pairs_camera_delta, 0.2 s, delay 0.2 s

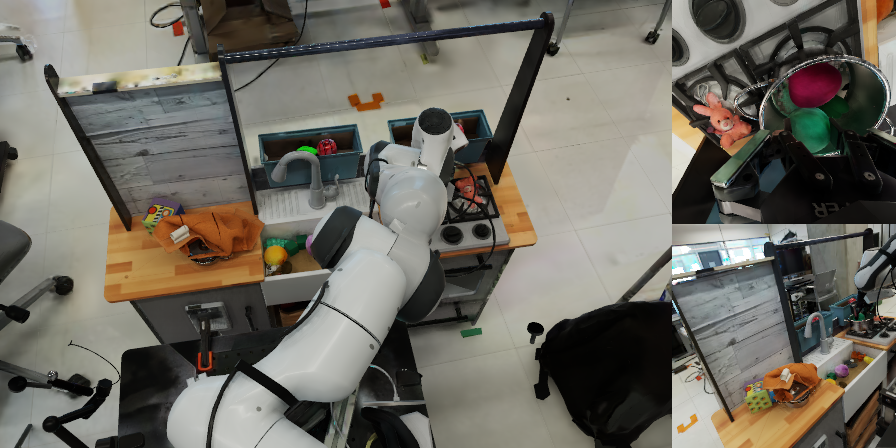R 233 -117 1477, 9 28 96, -96 -22 15, 48. Camera 1271, 0 -54 -84

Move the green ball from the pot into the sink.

position x=+5 y=+2 z=-2 rotation rx=-1.1 ry=-1.6 rz=-0.7 grip=-40
